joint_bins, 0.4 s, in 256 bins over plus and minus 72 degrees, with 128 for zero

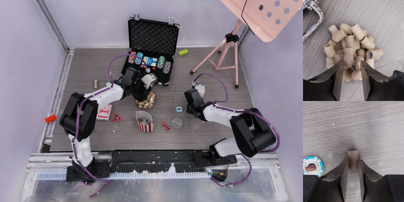R joints 21 80 29 -4 23 28, 281 -249 23, 63 -18 -76, -25 -97 2, 18. L joints -34 111 73 -15 18 21, 360 9 65, 30 -59 -75, -88 -47 2, 30. Camera -154 18 955, 47 -4 -88, -10 -99 0

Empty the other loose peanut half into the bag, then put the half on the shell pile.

128 128 128 128 128 128 43 130 114 122 125 117 115 127
